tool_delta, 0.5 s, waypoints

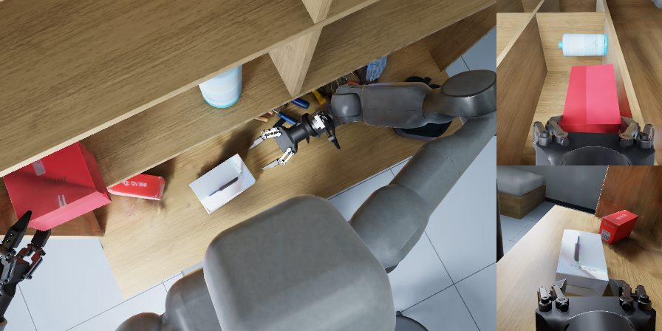R 26 1243 229, -78 47 -41, -56 -23 80, 67. L -348 734 35, 43 1 90, 0 100 -1, 80. Camera 1326, 0 99 16, 100 0 0

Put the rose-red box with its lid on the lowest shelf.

R499499500501501500499 L499520498501500500481
